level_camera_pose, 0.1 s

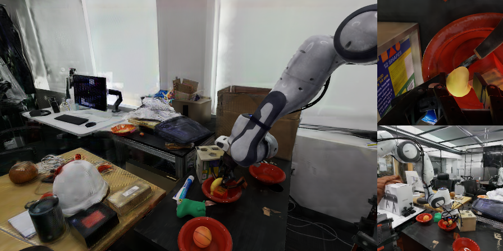R 158 531 705, -20 96 19, 14 22 -97, 41. Camera 604, 0 35 94, 100 -1 0
R539633426480596519514522403041

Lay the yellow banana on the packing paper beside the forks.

R539633427480596519514522403042
